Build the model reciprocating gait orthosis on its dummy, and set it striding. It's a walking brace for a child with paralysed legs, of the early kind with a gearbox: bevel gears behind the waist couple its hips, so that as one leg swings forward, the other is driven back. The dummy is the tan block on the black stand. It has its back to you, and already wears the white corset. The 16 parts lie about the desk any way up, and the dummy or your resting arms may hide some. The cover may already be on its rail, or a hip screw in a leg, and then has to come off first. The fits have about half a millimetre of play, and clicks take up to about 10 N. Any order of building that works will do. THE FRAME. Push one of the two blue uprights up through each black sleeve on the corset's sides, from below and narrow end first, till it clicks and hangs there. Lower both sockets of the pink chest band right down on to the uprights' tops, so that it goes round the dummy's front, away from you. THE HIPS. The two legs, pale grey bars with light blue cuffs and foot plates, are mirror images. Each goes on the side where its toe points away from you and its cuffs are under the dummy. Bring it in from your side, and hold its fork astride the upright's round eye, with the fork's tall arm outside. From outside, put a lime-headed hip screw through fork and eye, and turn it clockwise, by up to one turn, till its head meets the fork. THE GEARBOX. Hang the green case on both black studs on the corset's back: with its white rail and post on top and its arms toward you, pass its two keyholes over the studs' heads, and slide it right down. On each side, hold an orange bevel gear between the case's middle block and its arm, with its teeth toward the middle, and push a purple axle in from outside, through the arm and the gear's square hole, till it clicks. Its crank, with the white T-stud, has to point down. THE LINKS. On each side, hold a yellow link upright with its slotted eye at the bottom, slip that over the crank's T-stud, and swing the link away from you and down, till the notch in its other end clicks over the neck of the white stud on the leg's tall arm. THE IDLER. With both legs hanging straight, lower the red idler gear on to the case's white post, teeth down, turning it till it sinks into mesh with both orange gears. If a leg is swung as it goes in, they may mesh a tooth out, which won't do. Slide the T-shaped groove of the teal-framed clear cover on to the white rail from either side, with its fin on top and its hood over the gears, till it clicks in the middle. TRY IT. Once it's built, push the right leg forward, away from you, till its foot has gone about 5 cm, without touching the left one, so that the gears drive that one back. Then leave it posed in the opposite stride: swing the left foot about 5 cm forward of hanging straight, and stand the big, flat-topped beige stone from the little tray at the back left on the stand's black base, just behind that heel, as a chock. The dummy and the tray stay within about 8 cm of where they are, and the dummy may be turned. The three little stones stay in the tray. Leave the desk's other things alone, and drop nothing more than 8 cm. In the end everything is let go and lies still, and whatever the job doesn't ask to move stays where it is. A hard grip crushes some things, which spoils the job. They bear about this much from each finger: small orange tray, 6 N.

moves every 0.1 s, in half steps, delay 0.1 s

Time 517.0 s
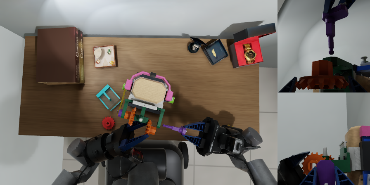C586 R529651229416450521526497596022e596640168 L502650232583459537516582556060e415645157

L502500508
L502500508
L502500505
hold
hold
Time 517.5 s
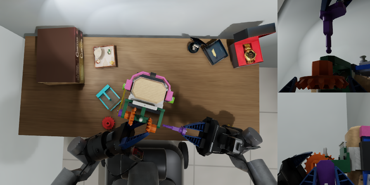C586 R529651229416450521526497596022e595640168 L502650233583459537515582556060e415646158

hold
R499500502 L502500505
R497500501 L504498509
R495500502 L504498509
R495500502e484510491 L502500505
R495500502497500501490e482512487 L503500506
R496498502 L502500508
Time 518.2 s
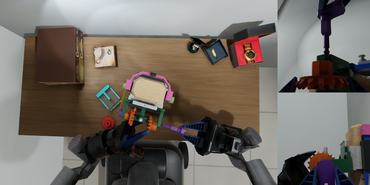C586 R528651229416450522526498596022e594641167 L503650235583459537515582556060e416646159

R495500502 L502498508
R492500502 L502500508
R492502502 L504500509
R495500502 L502500508
R496500500
